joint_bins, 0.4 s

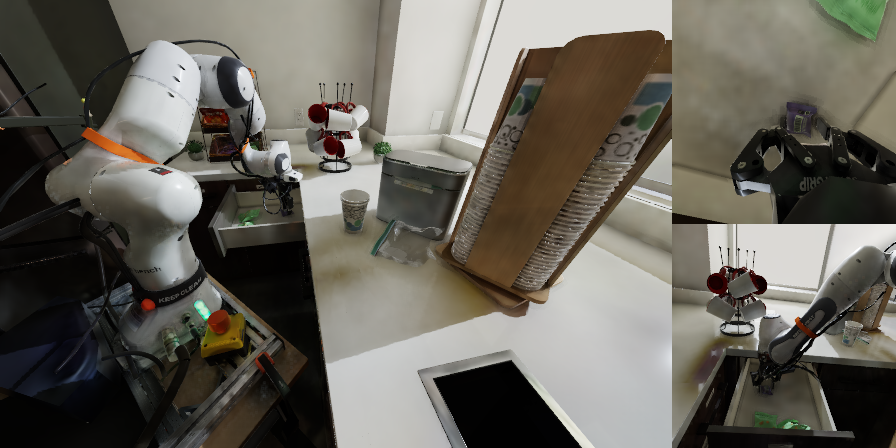R joints 25 45 0 -103 -1 148 47, 578 272 -148, -2 0 -100, 37 93 -1, 61. Camera -71 -508 412, 68 49 -55, 59 -81 1

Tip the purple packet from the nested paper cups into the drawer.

130 96 129 132 122 74 114 172
